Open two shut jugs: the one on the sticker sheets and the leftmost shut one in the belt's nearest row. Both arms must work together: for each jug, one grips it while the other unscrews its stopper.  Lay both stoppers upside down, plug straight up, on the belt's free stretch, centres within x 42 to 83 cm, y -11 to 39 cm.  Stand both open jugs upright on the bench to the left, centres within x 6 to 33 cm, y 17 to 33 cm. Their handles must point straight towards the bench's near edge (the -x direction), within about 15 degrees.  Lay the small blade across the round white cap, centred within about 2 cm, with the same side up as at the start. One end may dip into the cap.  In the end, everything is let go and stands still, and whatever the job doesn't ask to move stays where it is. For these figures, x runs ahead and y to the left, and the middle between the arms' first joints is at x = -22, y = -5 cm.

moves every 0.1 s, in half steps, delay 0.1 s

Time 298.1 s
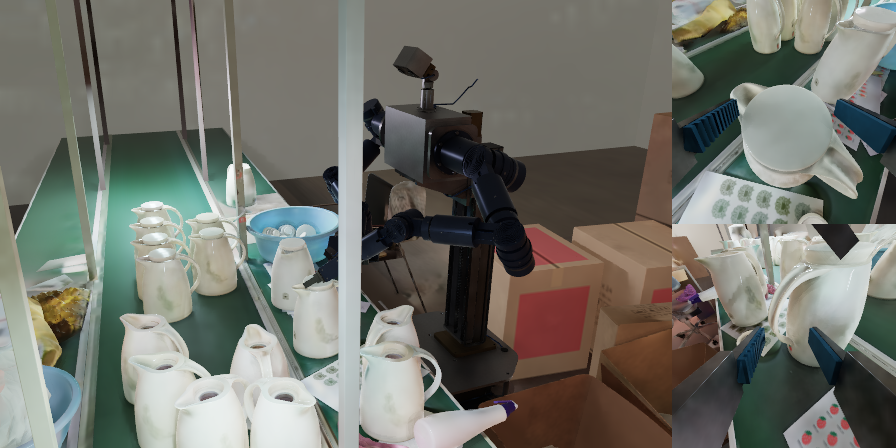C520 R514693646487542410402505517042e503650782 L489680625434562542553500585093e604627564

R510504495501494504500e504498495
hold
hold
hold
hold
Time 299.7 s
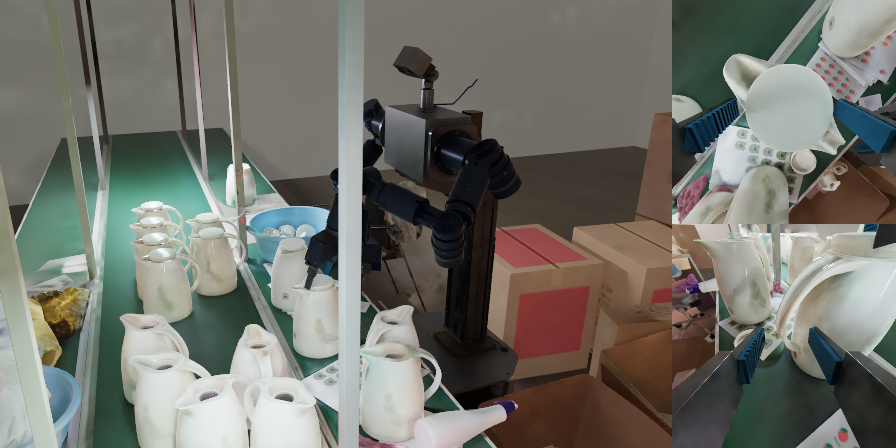C520 R516697639489542410401500512042e510650777 L490681623475595516553500585093e568624577

R502504488 L501502503482500472500
R502504488 L502500501482500472500
R500504489 L501502503484500473500e438506571
R500502494 L499502504491500484500e461528556
R502502494499502502500 L501500504497538497500
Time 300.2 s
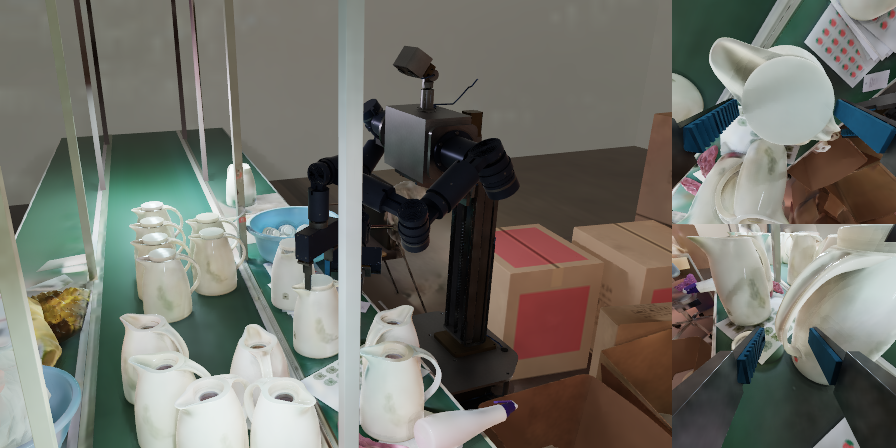C520 R516698636489542410401500512042e514650774 L491682624499600501553499585093e551622592

R500504494 L502500501500572500500
R500504494 L500500500500562500500
R500502494 L500500500500556500500e498522512
R500502494 L500500500500556500500e497528516
R500502494 L499502502500552500500
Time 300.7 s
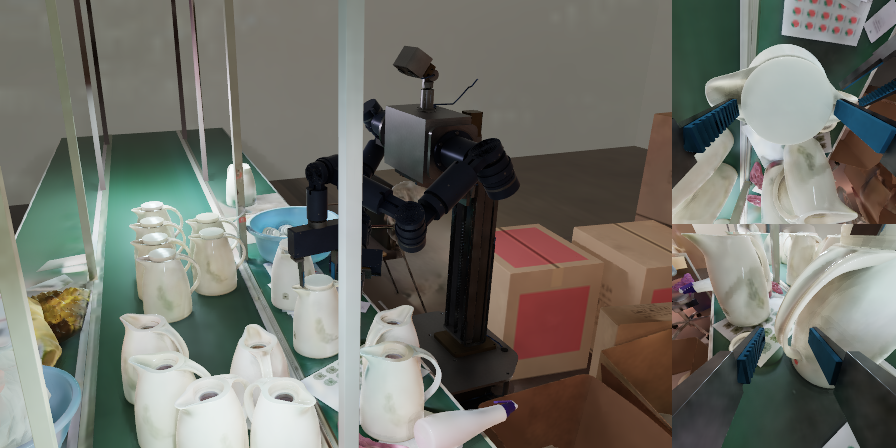C520 R515699635488541410401499513042e517651773 L491682623500600500590500543093e549625594

R500502494 L500500500500544500500
R501502496 L500500500500538500500
R501502496 L500500500500538500500e499514508
R499502496 L500500500500538500500e499518510
R499502496 L500500500500538500500
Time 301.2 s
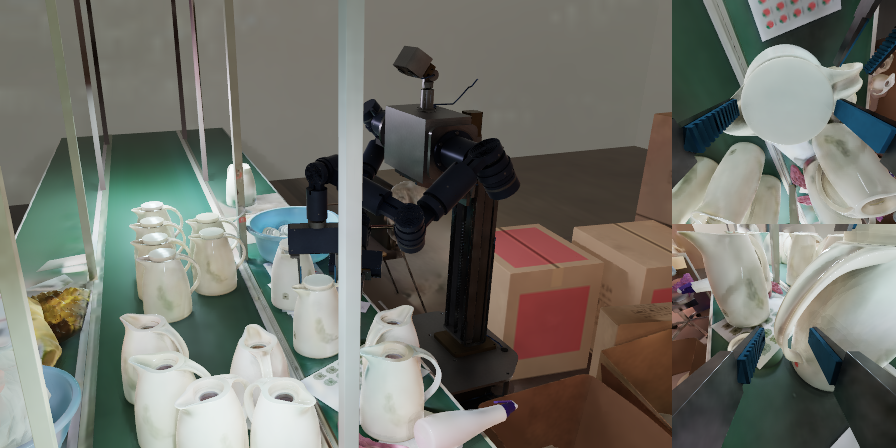C520 R515699633488541410401499513042e520651772 L491682623500600500600500502093e549626595

R501502496 L500500500500538500500
L500500500500524500500
R501500496 L500500500500524500500e500512506
R499502496 L500500500500536500500e500512506
R501502496 L502500501500538500500
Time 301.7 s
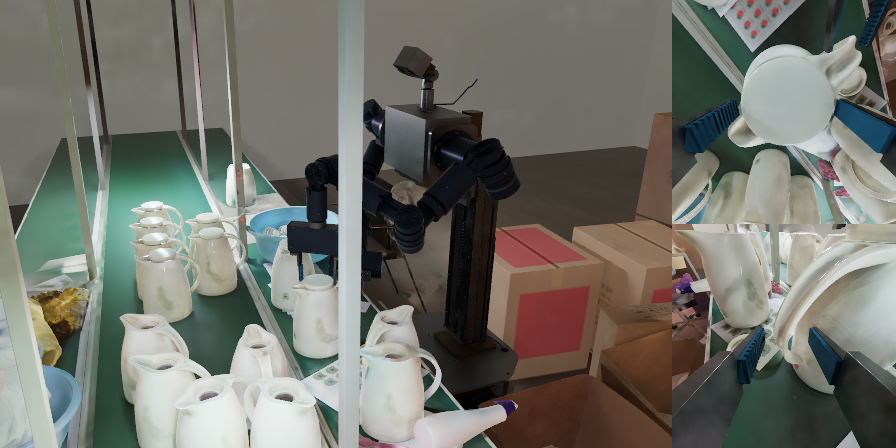C520 R515700632488541410401499513042e523651771 L491682623500600500595500470093e549627596

R501502496e504494495 L500500500500538500500
R499502496e506494494 L498500499500538500500
L500500500500526500500
R503500499498500499467 L500500500500508500460e500512506
R501500498499500497467 L500500500500502500460e499514508
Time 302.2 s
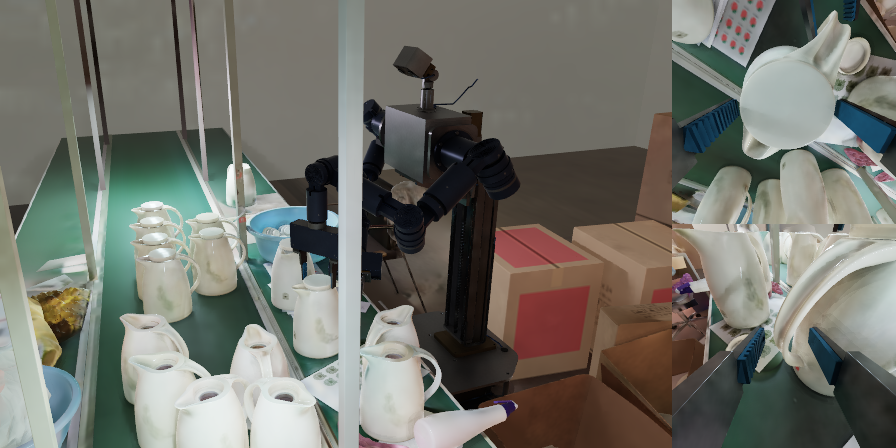C520 R515700632488541410401499513033e525650770 L491682623501600500582500443085e549627596

R503500499500498500485 L500500500500500500460
R500500500499498502492 L500500500500500500460
R500500500500500500492 L502500501500500500460
R500500500500500500492
hold
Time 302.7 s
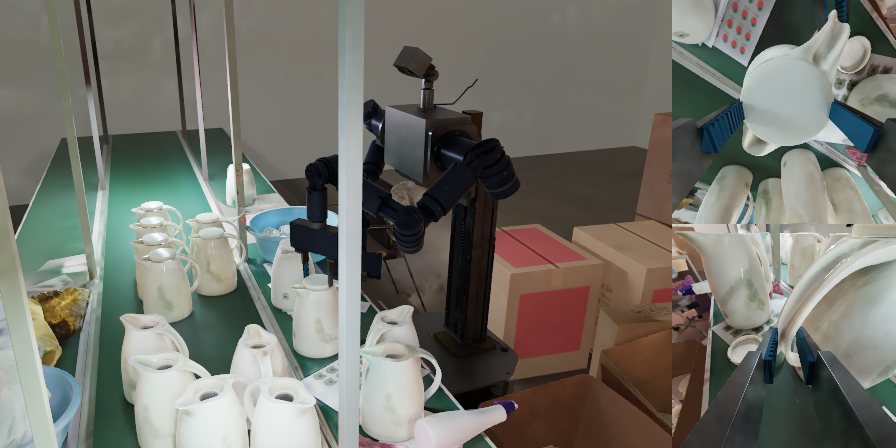C520 R516700631489541409401501512018e525651770 L491682623500600500582500442077e549628597

hold
hold
hold
L500500500500458500490
L500498500500416500490
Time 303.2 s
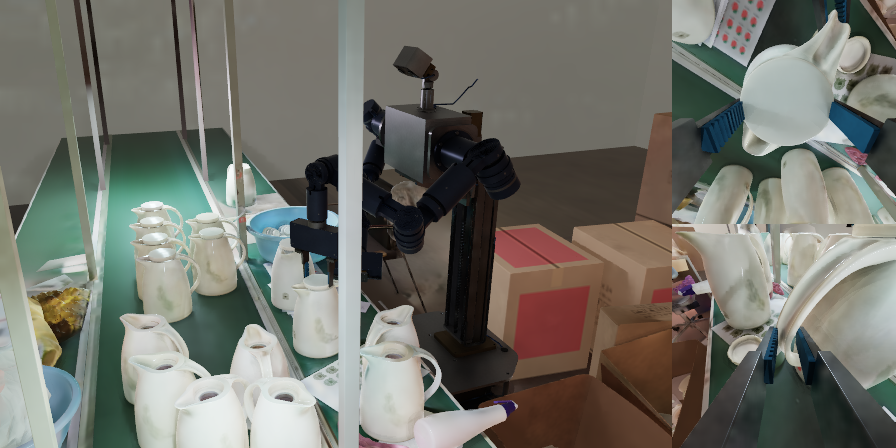C520 R516700631489541409401500512018e525651770 L491682623500600500586500449077e549629597

L500498500500410500490
L500498500500410500490
L500498500500410500490
L499500502500412500490
L501500503500410500490e498504506
